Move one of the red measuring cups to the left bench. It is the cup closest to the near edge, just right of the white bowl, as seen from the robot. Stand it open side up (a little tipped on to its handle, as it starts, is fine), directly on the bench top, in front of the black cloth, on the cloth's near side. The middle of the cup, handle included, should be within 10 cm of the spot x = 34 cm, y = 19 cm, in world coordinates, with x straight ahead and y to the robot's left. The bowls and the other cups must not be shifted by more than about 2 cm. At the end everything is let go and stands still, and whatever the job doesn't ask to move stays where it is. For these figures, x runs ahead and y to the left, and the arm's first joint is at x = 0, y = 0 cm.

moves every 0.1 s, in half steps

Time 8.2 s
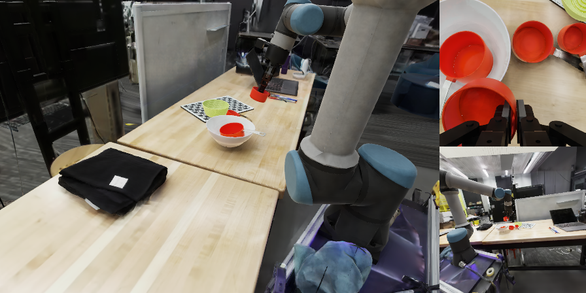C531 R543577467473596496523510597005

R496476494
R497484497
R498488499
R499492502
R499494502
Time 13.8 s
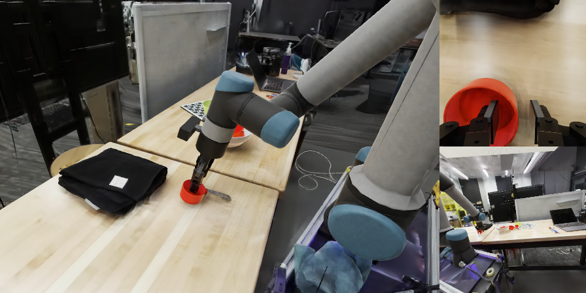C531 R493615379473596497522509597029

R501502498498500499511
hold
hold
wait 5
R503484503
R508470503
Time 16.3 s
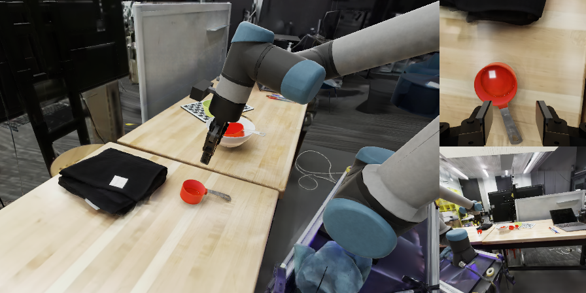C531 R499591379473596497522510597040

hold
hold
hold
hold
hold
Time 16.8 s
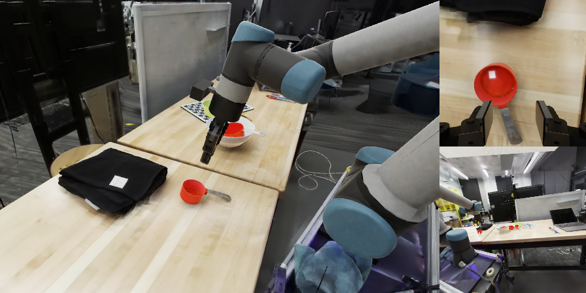C531 R499591379473596497522510597040

hold
hold
hold
hold
hold
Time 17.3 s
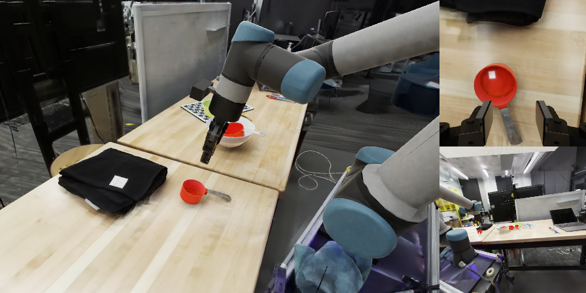C531 R499591380473596497522510597040

hold
hold
hold
hold
hold
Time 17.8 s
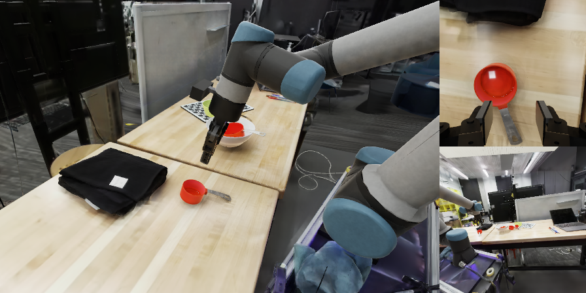C531 R499591380473596497522510597040

done
